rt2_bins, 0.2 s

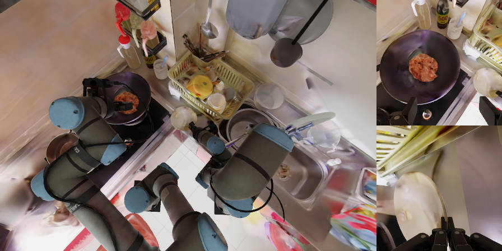R 399 -3 44, 49 38 -78, -62 -48 -62, 4. L 375 294 426, 47 0 -88, 2 -100 1, 88. Camera 96 -1 1095, 29 1 -96, 4 -100 0

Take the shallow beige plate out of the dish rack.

0 129 128 128 128 128 128 254 128 128 128 128 128 128 0
